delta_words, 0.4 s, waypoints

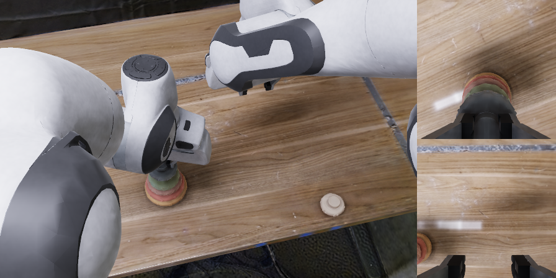R 95 679 563, 0 100 0, 97 0 23, 41. L -95 775 447, 0 100 -1, 99 0 -17, 20. Camera 888, 0 84 54, 100 0 0

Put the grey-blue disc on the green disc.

R right 0 open 1 L right 1 down 19 away 2 tipaway 0 close 20
